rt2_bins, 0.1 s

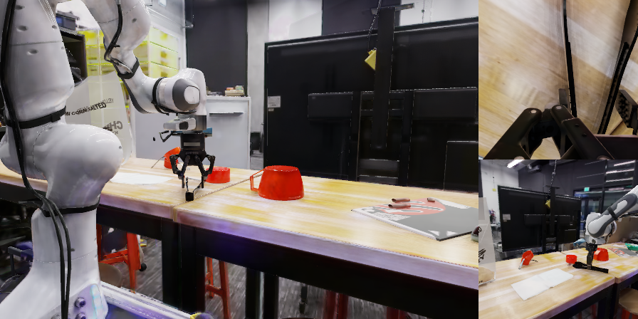R 425 -5 20, 0 0 -100, 49 -87 0, 55. Camera -390 -576 243, 88 45 -14, 45 -89 1

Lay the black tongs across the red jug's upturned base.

0 128 127 128 128 128 128 214
